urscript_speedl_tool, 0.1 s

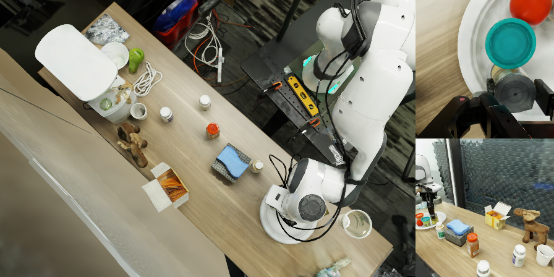R 262 1100 -33, 1 100 -1, 30 -1 -95, 42. Camera 1165, 0 98 19, 100 0 0

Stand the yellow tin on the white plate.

speedl(in_tool([0.000, 0.000, 0.000, 0.00, 0.00, 0.00]), a=5)
rq_move(246)
